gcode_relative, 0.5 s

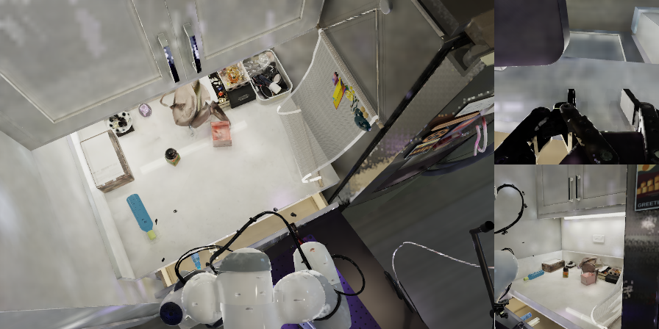R 248 322 -111, 20 -20 -96, 14 98 -17, 52. Camera 92 186 1379, 28 -19 -94, -56 -83 0

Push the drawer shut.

G91 G1 X58.8 Y-20.5 Z2.4 A-0.8 B-9.9 C1.9 S52.1
